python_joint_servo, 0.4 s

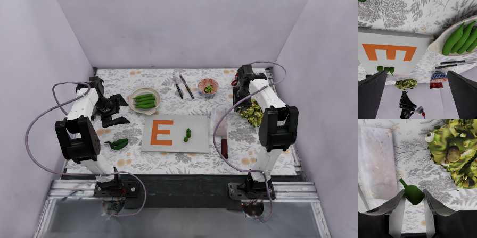R joints 5 107 89 -56 2 7, 380 -274 107, 28 -3 -96, -4 -100 1, 25. L joints 10 96 78 -67 16 -93, 329 284 134, 13 -26 -96, 97 24 7, 93. Camera -198 2 934, 53 2 -85, 2 -100 -2
right.servo_j([0.079, 1.866, 1.548, -0.981, 0.042, 0.125])
right.gripper.move(0.025)
left.servo_j([0.180, 1.672, 1.361, -1.174, 0.284, -1.626])
left.gripper.move(0.093)

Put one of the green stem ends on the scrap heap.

right.servo_j([-0.106, 1.893, 1.577, -0.957, 0.024, 0.058])
right.gripper.move(0.019)
